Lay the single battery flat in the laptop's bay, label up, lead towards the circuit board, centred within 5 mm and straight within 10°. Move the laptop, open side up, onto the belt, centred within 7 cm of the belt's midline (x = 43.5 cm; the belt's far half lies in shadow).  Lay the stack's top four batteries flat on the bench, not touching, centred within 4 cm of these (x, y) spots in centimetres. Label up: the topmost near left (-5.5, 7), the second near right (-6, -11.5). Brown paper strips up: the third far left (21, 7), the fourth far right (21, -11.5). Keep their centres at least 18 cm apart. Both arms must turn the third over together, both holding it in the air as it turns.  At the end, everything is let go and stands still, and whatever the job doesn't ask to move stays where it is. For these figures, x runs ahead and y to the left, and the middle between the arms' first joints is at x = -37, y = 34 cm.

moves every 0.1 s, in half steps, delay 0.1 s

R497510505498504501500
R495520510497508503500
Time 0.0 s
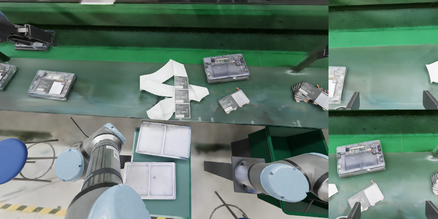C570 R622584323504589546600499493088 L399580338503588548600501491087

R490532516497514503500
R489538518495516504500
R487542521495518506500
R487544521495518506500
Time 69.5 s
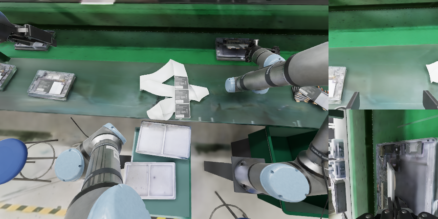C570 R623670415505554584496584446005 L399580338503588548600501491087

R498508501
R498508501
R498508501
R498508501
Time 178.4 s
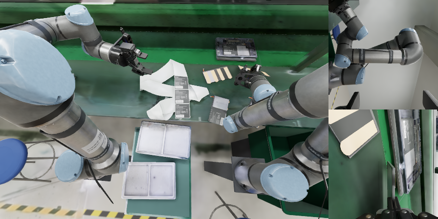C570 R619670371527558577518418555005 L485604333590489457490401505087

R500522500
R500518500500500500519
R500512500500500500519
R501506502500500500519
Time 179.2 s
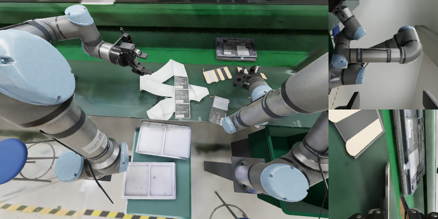C570 R619673371527558577518418555023 L485604333590489457490401505087

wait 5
R499510496
R498518492
R496528489
R496534487
R495538485
R495538485
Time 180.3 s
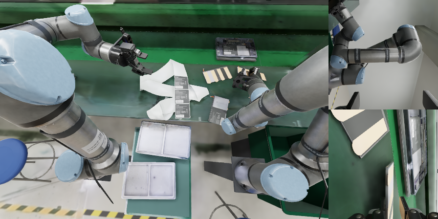C570 R619676370527558577519418555023 L485604333590489457490401505087

R492532481
R491526478
R490516474
R489508470
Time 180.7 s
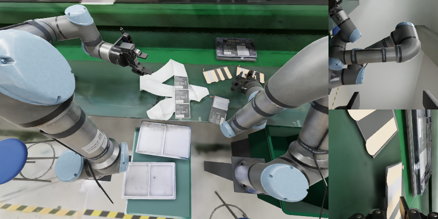C570 R618680367527558577519418555023 L485604333590489457490401505087

R489484470
R490462468
R487432464500500500522
R485410459500500500522
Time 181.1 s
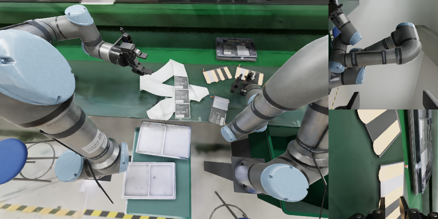C570 R616677363527558577519418555023 L485604333590489457490401505087

R484396455500500500540
R485386450500500500540
R484382448500500500540
R484380446500500500540
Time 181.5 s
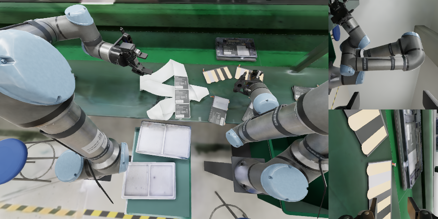C570 R614664358527558577519418555059 L485604333590489457490401505087

R487410458500500500529
R491440471500500500524
R497468482500500500512
R498486492
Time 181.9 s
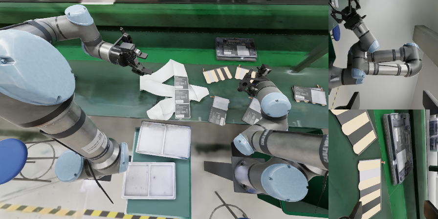C570 R613653353526558577519418554087 L485604333590489457490401505087

R499494496
hold
hold
hold
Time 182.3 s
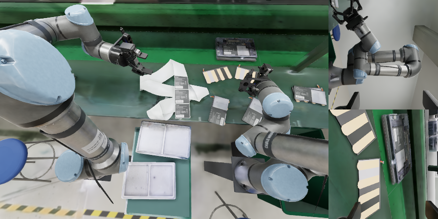C570 R613652353526558577519418554088 L485604333590489457490401505087

hold
hold
hold
hold
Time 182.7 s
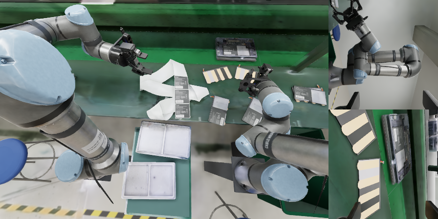C570 R613653353526558577519418555088 L485604333590489457490401505087

hold
hold
hold
hold
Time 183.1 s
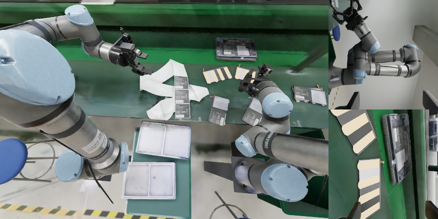C570 R613653353526558577519418555088 L485604333590489457490401505087

hold
hold
hold
hold
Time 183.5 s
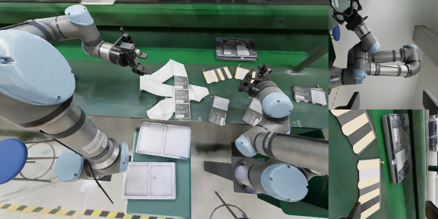C570 R613653353526558577519418555088 L485604333590489457490401505087

done
